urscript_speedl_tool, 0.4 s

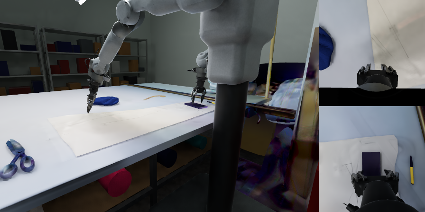R 278 268 1182, -7 99 12, 84 0 54, 88. L -433 272 983, -30 95 1, 20 7 -98, 45. Camera 297, 0 24 97, 100 0 0

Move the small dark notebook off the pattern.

speedl(in_tool([0.002, -0.019, 0.025, 0.00, 0.00, 0.00]), a=5) # right
rq_move(0) # right
speedl(in_tool([0.001, 0.001, 0.001, 0.00, 0.00, 0.00]), a=5) # left
rq_move(128) # left
